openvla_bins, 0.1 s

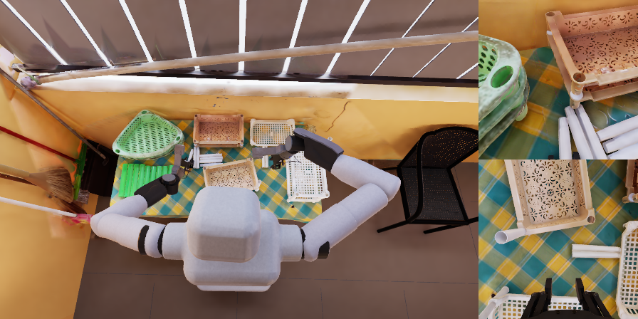R 159 17 1175, -22 31 93, -2 -95 31, 31. L -280 -1 1357, 15 -43 89, 98 21 -6, 26. Camera 1309, 1 -31 -95

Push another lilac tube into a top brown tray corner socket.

128 128 128 128 128 128 115 127 127 128 130 127 129 0
